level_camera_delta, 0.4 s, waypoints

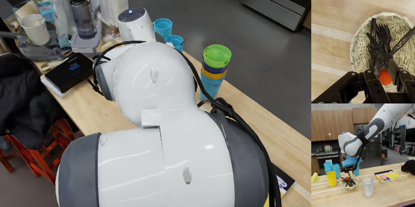R -5 681 582, 17 98 9, -79 8 61, 29. Camera 813, -1 78 62, 100 1 0

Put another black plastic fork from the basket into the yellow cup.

R504564484505494508499
